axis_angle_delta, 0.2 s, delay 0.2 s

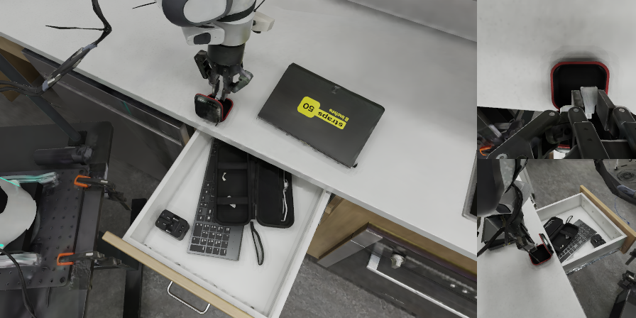R 538 223 71, -15 -6 -99, 85 -52 -10, 16. Camera 557 -244 658, 2 44 -90, 100 -6 -1

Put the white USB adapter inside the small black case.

position: -0.3 -0.1 -0.3; rotation: -0.74 -0.53 -0.41 2.4; gripper: 0.0
